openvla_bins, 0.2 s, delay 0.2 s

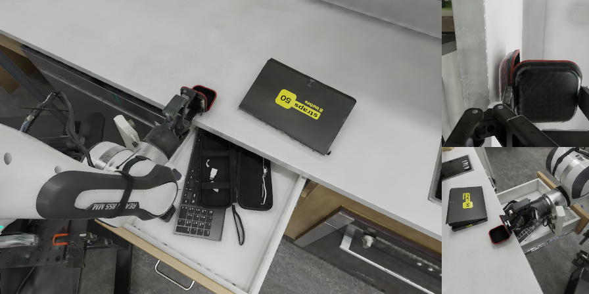R -72 -113 726, 47 -75 46, 3 -51 -86, 69. Camera 658, -1 -44 -90

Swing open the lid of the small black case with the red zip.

128 128 128 128 128 128 254
